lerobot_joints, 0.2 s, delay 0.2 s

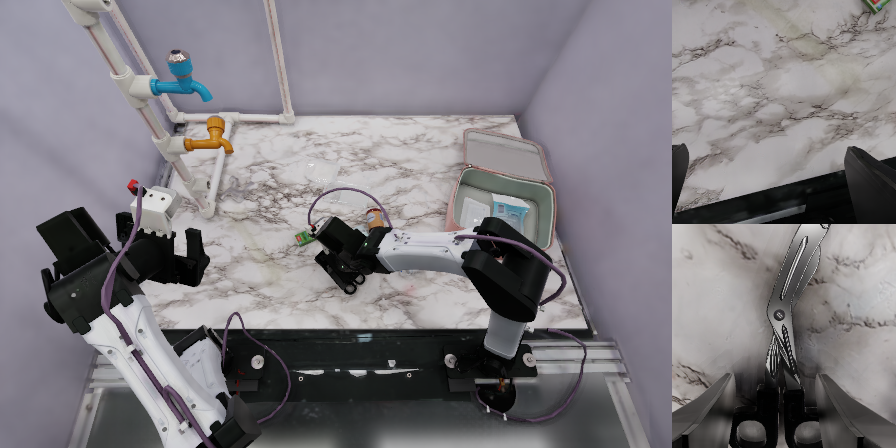R joints 57 107 63 -19 6 10, 215 23 17, 30 33 -90, 72 -69 -1, 47. L joints 38 43 66 -77 39 41, 161 326 263, 74 -20 -64, -26 -97 1, 89. Camera -110 44 852, 49 -1 -87, -1 -100 0
{"right_j1.pos": 57.3, "right_j2.pos": 107.4, "right_j3.pos": 62.8, "right_j4.pos": -19.1, "right_j5.pos": 5.6, "right_j6.pos": 10.0, "right_grip.pos": 52, "left_j1.pos": 38.5, "left_j2.pos": 43.3, "left_j3.pos": 66.4, "left_j4.pos": -77.1, "left_j5.pos": 38.9, "left_j6.pos": 40.6, "left_grip.pos": 100}

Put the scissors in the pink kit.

{"right_j1.pos": 57.0, "right_j2.pos": 108.0, "right_j3.pos": 62.1, "right_j4.pos": -19.8, "right_j5.pos": 5.7, "right_j6.pos": 9.9, "right_grip.pos": 1, "left_j1.pos": 38.5, "left_j2.pos": 43.3, "left_j3.pos": 66.4, "left_j4.pos": -77.1, "left_j5.pos": 38.9, "left_j6.pos": 40.6, "left_grip.pos": 100}
